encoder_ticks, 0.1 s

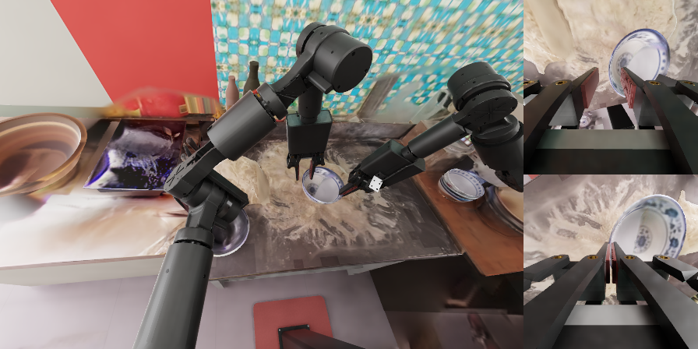R joints -14 72 58 -84 66 110 -77, 435 -15 182, 11 20 -97, 48 85 23, 2. L joints 4 76 -60 -72 -73 115 -69, 478 121 219, -3 -23 -97, -8 -97 23, 34. Camera 163 332 691, 55 -14 -82, -10 -99 10
1887,2867,2703,1087,2795,3299,1167,2,2091,2918,1361,1227,1213,3358,1268,34

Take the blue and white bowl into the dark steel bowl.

1887,2867,2703,1087,2795,3299,1167,0,2125,2926,1371,1211,1231,3333,1269,25
